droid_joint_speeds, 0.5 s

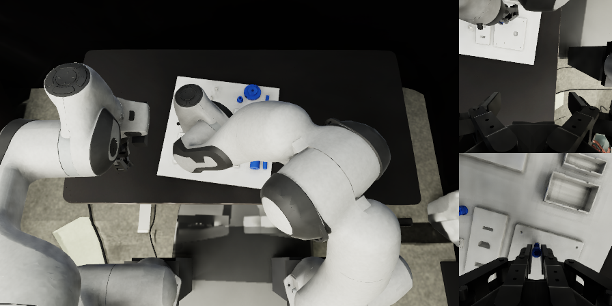R joints 24 26 14 -124 -11 149 85, 438 105 59, -1 0 -100, -99 -12 1, 11. L joints 1 -42 0 -153 0 112 45, 329 255 327, 0 -1 -100, -100 -2 0, 85. Camera 62 6 1108, 31 0 -95, 0 -100 0

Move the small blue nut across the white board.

[0.01, 0.04, -0.01, 0.01, -0.02, 0.03, 0.01, 1.00, 0.00, 0.00, 0.00, 0.00, 0.00, 0.00, 0.00, 0.00]
